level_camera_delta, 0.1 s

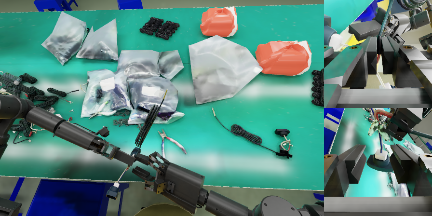R -97 483 77, -86 28 42, 18 -61 77, 33. L -116 438 83, 88 29 -37, 20 -95 -26, 6. Camera 635, -4 86 50, 100 4 0

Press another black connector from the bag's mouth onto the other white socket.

R512495496500502498501 L501497498500500501494
